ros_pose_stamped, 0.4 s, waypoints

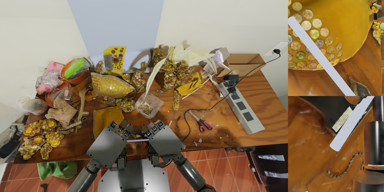R 375 -74 78, 18 18 -97, -98 -7 -19, 0, tips -61 -83 120, -60 -95 119, -31 -88 85, -5 -90 65. L 381 49 96, 9 -15 -98, 97 -21 12, 32, tips -58 89 123, -60 125 120, -37 149 126, -11 105 32. Camera 304 17 674, 43 -12 -90, -9 -99 9
right_pose: {position: {x: 0.3752, y: -0.0739, z: 0.0783}, orientation: {x: -0.730, y: 0.671, z: -0.003, w: 0.129}}
right_gripper: {position: 0.0000}
right_thumb: {thumb_x: -0.0606, thumb_y: -0.0827, thumb_z: 0.1204}
right_index: {index_x: -0.0599, index_y: -0.0946, index_z: 0.1188}
right_middle: {middle_x: -0.0313, middle_y: -0.0884, middle_z: 0.0846}
right_ring: {ring_x: -0.0055, ring_y: -0.0904, ring_z: 0.0649}
left_pose: {position: {x: 0.3808, y: 0.0492, z: 0.0964}, orientation: {x: 0.776, y: 0.624, z: -0.014, w: 0.086}}
left_gripper: {position: 0.0316}
left_thumb: {thumb_x: -0.0583, thumb_y: 0.0886, thumb_z: 0.1232}
left_index: {index_x: -0.0604, index_y: 0.1253, index_z: 0.1198}
left_middle: {middle_x: -0.0372, middle_y: 0.1493, middle_z: 0.1258}
left_ring: {ring_x: -0.0110, ring_y: 0.1047, ring_z: 0.0324}

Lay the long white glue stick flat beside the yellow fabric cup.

right_pose: {position: {x: 0.3753, y: -0.0741, z: 0.0784}, orientation: {x: -0.731, y: 0.670, z: -0.002, w: 0.128}}
right_thumb: {thumb_x: -0.0607, thumb_y: -0.0823, thumb_z: 0.1211}
right_index: {index_x: -0.0599, index_y: -0.0944, index_z: 0.1186}
right_middle: {middle_x: -0.0314, middle_y: -0.0883, middle_z: 0.0845}
right_ring: {ring_x: -0.0055, ring_y: -0.0904, ring_z: 0.0647}
left_pose: {position: {x: 0.3839, y: 0.0450, z: 0.0721}, orientation: {x: 0.767, y: 0.633, z: -0.026, w: 0.100}}
left_gripper: {position: 0.0338}
left_thumb: {thumb_x: -0.0587, thumb_y: 0.0889, thumb_z: 0.1229}
left_index: {index_x: -0.0602, index_y: 0.1246, index_z: 0.1194}
left_middle: {middle_x: -0.0369, middle_y: 0.1485, middle_z: 0.1255}
left_ring: {ring_x: -0.0111, ring_y: 0.1047, ring_z: 0.0323}
